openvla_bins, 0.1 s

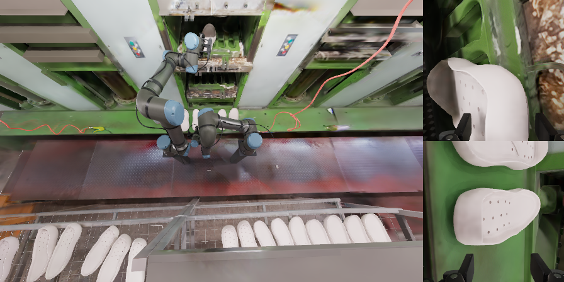R -165 -147 1406, -2 -59 81, -1 -81 -59, 62. L -61 -717 910, 18 -52 83, -16 82 55, 69. Camera 1396, 1 -33 -95

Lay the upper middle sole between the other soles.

142 118 116 126 128 128 180 128 128 128 128 128 128 82
